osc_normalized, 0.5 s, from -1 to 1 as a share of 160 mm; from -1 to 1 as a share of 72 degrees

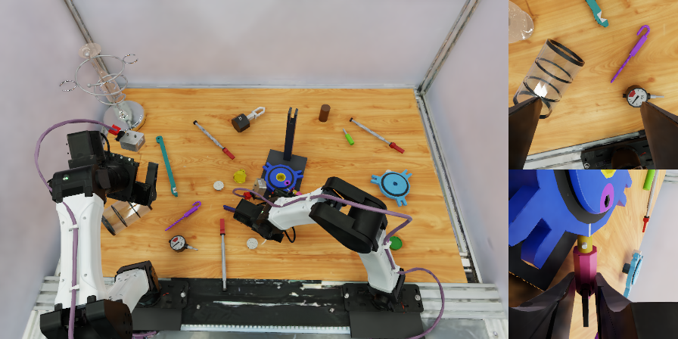R 271 -114 27, 78 -41 -48, 36 -33 87, 19. L 218 325 205, 55 -15 -82, -26 -97 0, 93. Camera -163 7 962, 50 3 -86, 2 -100 -2

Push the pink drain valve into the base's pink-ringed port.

[0.002, 0.000, -0.001, 0.000, 0.000, 0.000, 1.00, 0.000, 0.000, 0.000, 0.000, 0.000, 0.000, -1.00]
